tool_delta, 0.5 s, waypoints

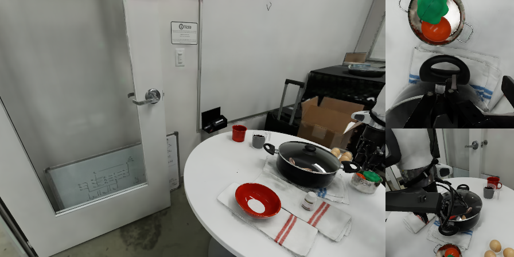R 662 451 585, 1 100 0, -34 0 -94, 57. Camera 602, 0 46 89, 100 -1 0

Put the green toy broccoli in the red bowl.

R578437548500499461501
